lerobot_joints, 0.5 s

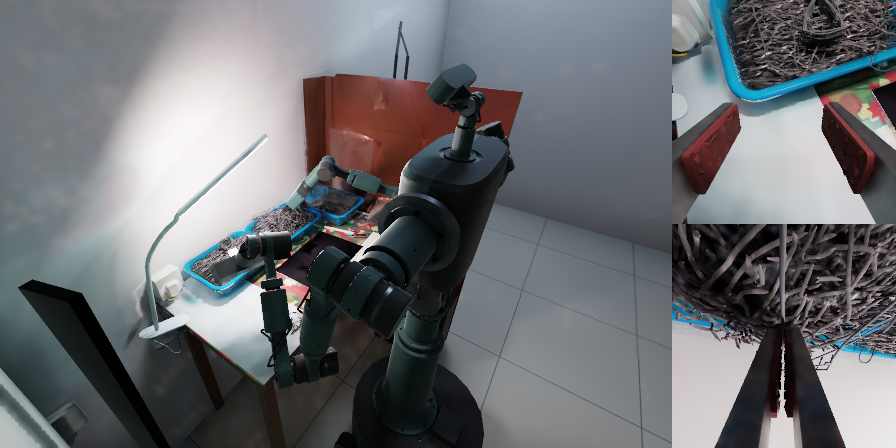R joints 150 -120 80 46 -8 -70 6, 654 -99 127, 58 27 -77, -40 92 2, 1. L joints -100 -90 125 -128 6 97 -16, 499 283 147, 61 -19 -77, -29 -96 0, 46. Camera -176 701 826, 48 -67 -56, -81 -59 0
{"right_j1.pos": 149.6, "right_j2.pos": -119.9, "right_j3.pos": 79.5, "right_j4.pos": 45.9, "right_j5.pos": -8.5, "right_j6.pos": -70.1, "right_j7.pos": 5.9, "right_grip.pos": 1, "left_j1.pos": -100.0, "left_j2.pos": -89.6, "left_j3.pos": 124.8, "left_j4.pos": -127.6, "left_j5.pos": 6.0, "left_j6.pos": 97.3, "left_j7.pos": -16.4, "left_grip.pos": 53}

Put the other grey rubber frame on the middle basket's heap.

{"right_j1.pos": 151.3, "right_j2.pos": -119.2, "right_j3.pos": 81.2, "right_j4.pos": 43.6, "right_j5.pos": -8.3, "right_j6.pos": -68.3, "right_j7.pos": 6.3, "right_grip.pos": 0, "left_j1.pos": -100.0, "left_j2.pos": -89.6, "left_j3.pos": 124.8, "left_j4.pos": -127.6, "left_j5.pos": 6.0, "left_j6.pos": 97.3, "left_j7.pos": -16.4, "left_grip.pos": 53}
